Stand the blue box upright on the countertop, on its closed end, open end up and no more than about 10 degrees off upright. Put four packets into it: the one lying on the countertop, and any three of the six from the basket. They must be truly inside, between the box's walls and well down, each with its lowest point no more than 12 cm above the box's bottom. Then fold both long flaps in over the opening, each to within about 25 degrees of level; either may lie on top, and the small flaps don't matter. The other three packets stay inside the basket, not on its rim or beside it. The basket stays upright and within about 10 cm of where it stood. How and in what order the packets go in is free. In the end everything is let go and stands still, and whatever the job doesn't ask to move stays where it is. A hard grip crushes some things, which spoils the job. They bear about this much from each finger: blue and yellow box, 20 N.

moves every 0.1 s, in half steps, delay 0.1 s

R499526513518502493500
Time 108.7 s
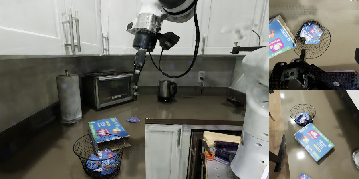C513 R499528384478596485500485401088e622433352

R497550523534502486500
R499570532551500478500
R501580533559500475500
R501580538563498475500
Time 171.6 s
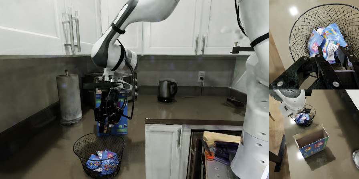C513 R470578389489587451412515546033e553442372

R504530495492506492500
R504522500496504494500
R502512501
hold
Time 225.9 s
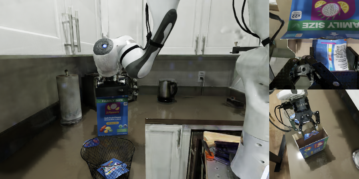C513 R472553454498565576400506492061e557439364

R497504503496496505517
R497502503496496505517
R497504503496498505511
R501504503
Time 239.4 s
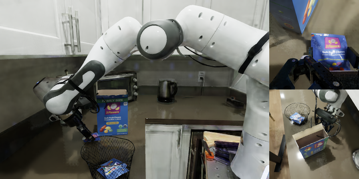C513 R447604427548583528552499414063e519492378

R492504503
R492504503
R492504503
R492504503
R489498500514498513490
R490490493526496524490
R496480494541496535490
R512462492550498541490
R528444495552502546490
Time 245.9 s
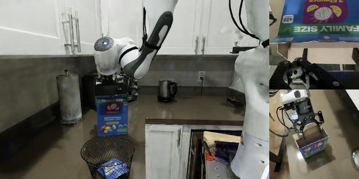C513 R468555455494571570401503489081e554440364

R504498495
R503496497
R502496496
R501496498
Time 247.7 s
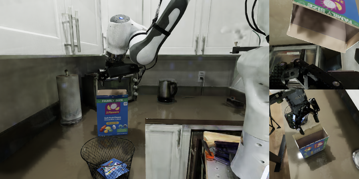C513 R469540451478582552417513445088e571433367

R499504487491454481500
R496506489491444475500
R499506493494438473500
R498504495495446476500
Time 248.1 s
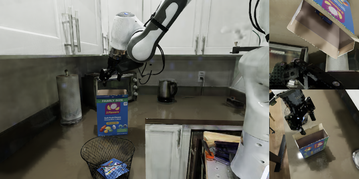C513 R470541450476587543436519425088e573432367

R499506497498438473500
R501506498500430470500
R501510498504422465500
R500514500508418462500
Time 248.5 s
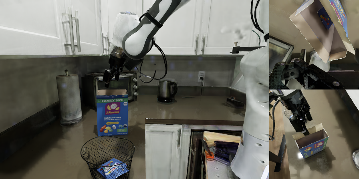C513 R470542449475590536467527409088e573432367

R497520501510422463500
R493528501510428467500
R489526504508452477500
R488522508504472486500
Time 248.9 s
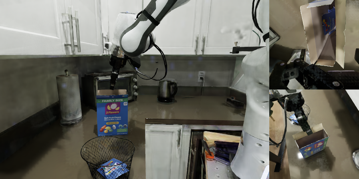C513 R471543448477592533506535406088e573432368

R488518508501488492500
R487512510500494496500
R487510510
R486508512
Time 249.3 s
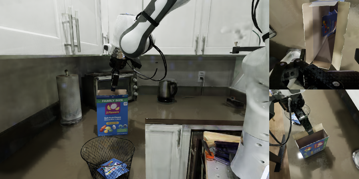C513 R471545448478592532511535407088e572433368

R487508510
R490508509
R496506505
hold
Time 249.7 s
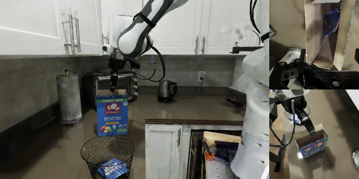C513 R470546449478592532512535407088e570434368

hold
R503496497
R503496497
R503496497
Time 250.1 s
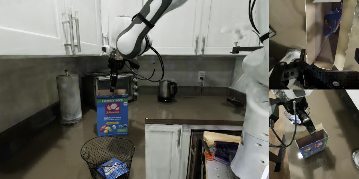C513 R470546450479592532512535407088e569434369

R503496497
R503496497
R503496497
R502496496
R502496496
R502498496
R502500496
R502500496
R502502496
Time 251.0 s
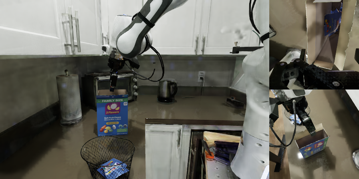C513 R469545449478592532512535407088e569434369

R503502497
R503518497
R504532495
R502544501
R497550507499500502500
R491542522499500502500
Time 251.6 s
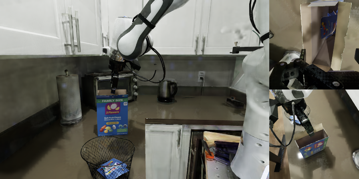C513 R471549448480593530512533406088e568434369

R488534534497500501500
R484522543497498501500
R479512548496498500500
R479512543483498499500
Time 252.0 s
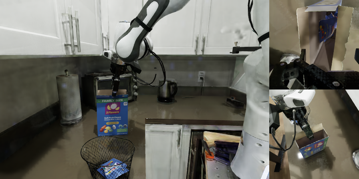C513 R472552450479594527512530405088e566435371

R481514533471500496500
R482516527463500495500
R481518524459498493500
R479516524469498495488
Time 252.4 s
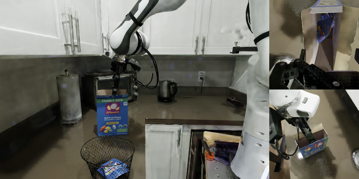C513 R472553452481598509512512401088e564437374

R479514524482498497488
R482514523493500497477
R484512517497500497487
R487512514499500497476
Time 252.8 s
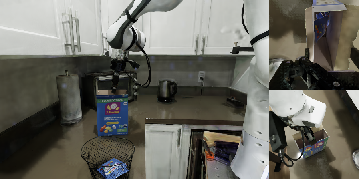C513 R471552453481598502513504401066e562439377

R491514511499500497485
R492512514499502497475
R493508517499502497482
R492506518499502497474
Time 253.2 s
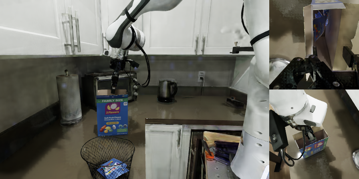C513 R471552452482598500514503401046e562439377

R492504518498502499480
R494506519500502500489
R494510519
R495512517
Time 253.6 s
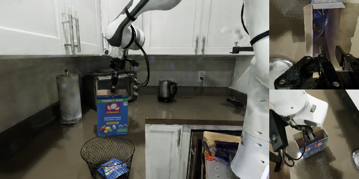C513 R471551452482598499513502401025e562439377

R493512517
R493512517
R494510515
R494510513
R494506508
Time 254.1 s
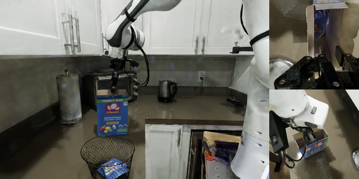C513 R470552454482598500513502401025e561439378

R496502505
hold
hold
hold
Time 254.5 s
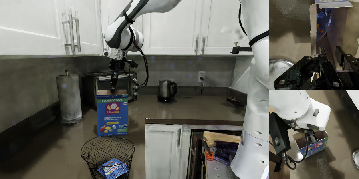C513 R470552455483598500513502401025e560440378

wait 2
R501482498504500500500
R501464498508500501500
R502452490519500502520
R505444483530500502520
R510454467536502502540
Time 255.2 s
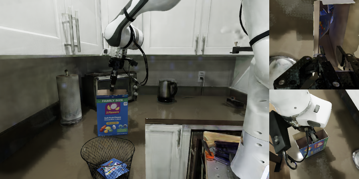C513 R468548456481598506514509401037e562439376

R516468452540504504534
R523490447541504505540
R526504444541504507533
R526524450536504507524
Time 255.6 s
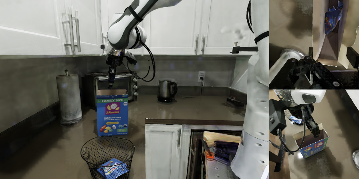C513 R467545452480594527514530406073e566435371

R525536456534504508515
R520540474525504507506
R516540489517502507500
R510532502510502507500
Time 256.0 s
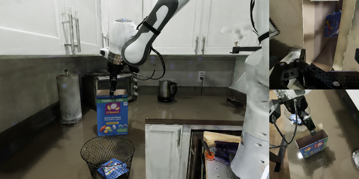C513 R470550448479589541513544411088e568434370

R503526514507502505500
R498522519505502504500
R496520520
R493514525
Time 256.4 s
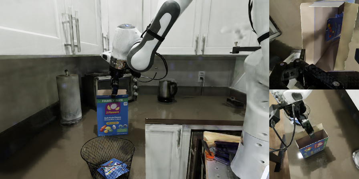C513 R470553451477588542513546412088e566435371

R491510531
R492506525
R492504518
R493502510
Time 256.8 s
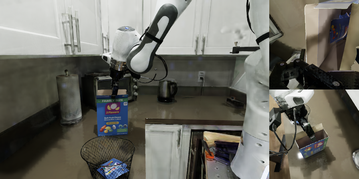C513 R470554454477587543512546412088e564436372

R496502505
R497502503
R497502503
R497502503
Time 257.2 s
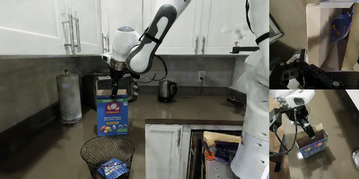C513 R470554454477587543511547412088e564437372

hold
hold
hold
hold
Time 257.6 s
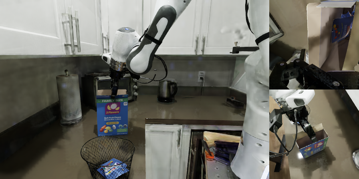C513 R469555455477587543511547412088e563437372

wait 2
R499498502
R498498506
R496504509
R498512510
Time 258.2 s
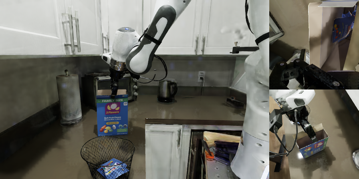C513 R469554455476587543512547412088e563437372

R498518510498500499500
R500522511494500498500
R498520510484500497500
R498516506476500496500
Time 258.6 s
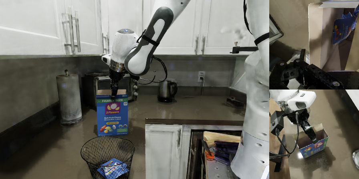C513 R469557456477588541512544411088e561438374

R500508500467500495500
R502500494462500492500
R502494490457500493500
R499490487456498492500
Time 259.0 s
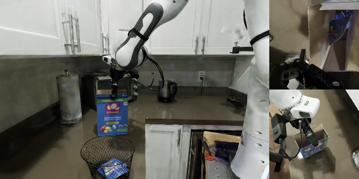C513 R469558457478594528511531405088e561439377

R498492488462498492500
R496494489467498495500
R497500492478498495500
R497502492486498496500
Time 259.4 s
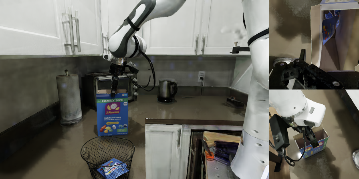C513 R469557456481598510512512402088e562440380

R499502491493498497500
R500500489494500498500
R502498490494500498500
R501498492
